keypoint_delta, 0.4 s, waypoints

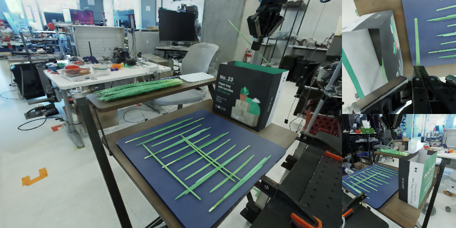R 270 45 571, -1 98 19, -87 8 -48, 5. Camera 361, 2 46 89, 100 -4 0

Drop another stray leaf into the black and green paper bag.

R554500541479491528489491531
